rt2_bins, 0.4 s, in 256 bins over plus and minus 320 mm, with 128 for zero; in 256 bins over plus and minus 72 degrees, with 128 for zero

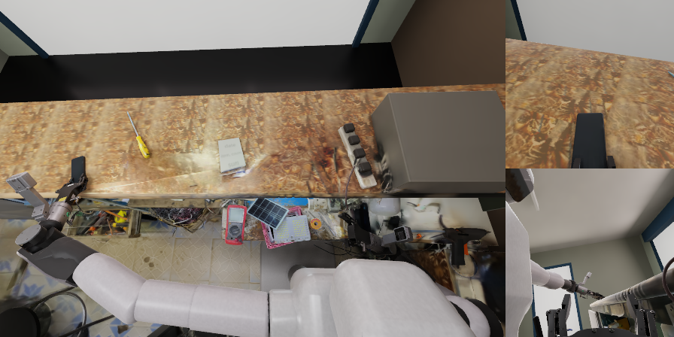R 206 -50 330, 19 76 63, 97 -7 -22, 70. L 364 881 350, 82 28 -50, 33 -94 2, 35. Camera 133 197 1074, 35 6 -94, 2 -100 -6

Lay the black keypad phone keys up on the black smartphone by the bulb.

0 128 128 128 128 128 128 2 125 127 144 129 129 128 255
